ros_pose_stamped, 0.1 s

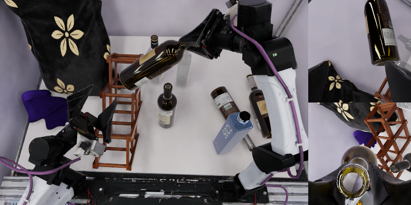R 343 -78 448, 60 67 -43, 3 -55 -83, 33. L 198 156 383, 52 -75 41, -13 -54 -83, 84. Camera -120 -7 981, 45 3 -89, 2 -100 -2
right_pose: {position: {x: 0.3426, y: -0.0779, z: 0.4480}, orientation: {x: -0.833, y: 0.140, z: -0.286, w: 0.452}}
right_gripper: {position: 0.0330}
left_pose: {position: {x: 0.1980, y: 0.1562, z: 0.3830}, orientation: {x: -0.268, y: 0.474, z: -0.836, w: 0.072}}
left_gripper: {position: 0.0844}

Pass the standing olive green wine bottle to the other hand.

right_pose: {position: {x: 0.3354, y: -0.0622, z: 0.4789}, orientation: {x: -0.803, y: 0.107, z: -0.299, w: 0.504}}
right_gripper: {position: 0.0000}
left_pose: {position: {x: 0.2069, y: 0.1543, z: 0.3761}, orientation: {x: -0.279, y: 0.475, z: -0.831, w: 0.072}}
